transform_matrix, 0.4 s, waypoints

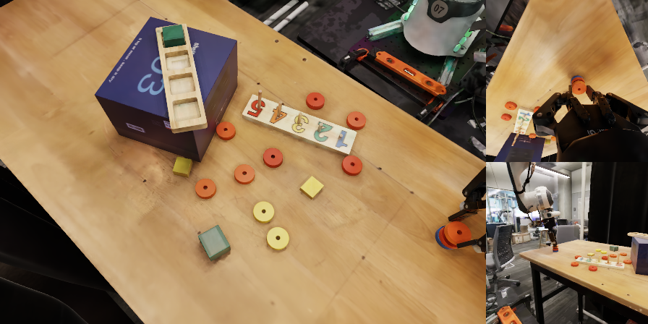R 482 318 45, 15 -13 -98, 63 78 -1, 35. Camera 830 208 556, -30 -35 -89, -75 66 0
matrix: -0.761 0.630 0.153 0.482 0.616 0.777 -0.134 0.318 -0.203 -0.008 -0.979 0.045; gripper: 0.035

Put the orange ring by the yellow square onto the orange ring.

matrix: -0.763 0.628 0.153 0.482 0.615 0.778 -0.129 0.317 -0.201 -0.004 -0.980 0.040; gripper: 0.055
